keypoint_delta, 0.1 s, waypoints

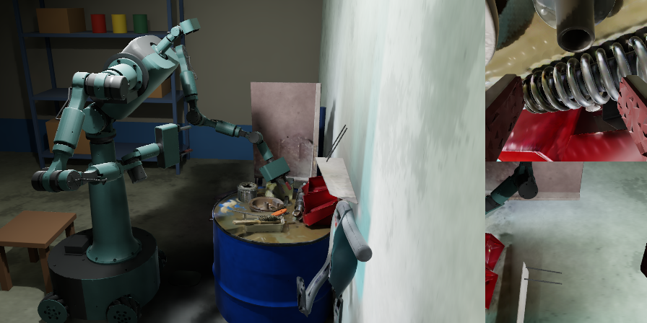R -211 505 1636, 65 0 76, -2 -100 1, 85. L 205 833 1901, 48 79 -38, 65 -3 76, 45. Camera 910, 0 34 94, 100 0 0

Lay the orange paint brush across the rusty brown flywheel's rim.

R500501500501504500500495500 L494487495498497495500502506
